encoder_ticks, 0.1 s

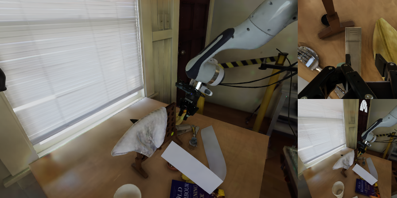R joints -25 27 0 -116 45 142 69, 589 -198 101, 29 36 -89, 76 -64 -1, 46. Camera 424 521 597, 41 -79 -46, -90 -44 -6
1758,2361,2051,732,2555,3661,2838,46

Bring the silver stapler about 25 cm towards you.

1759,2343,2052,703,2560,3678,2830,46
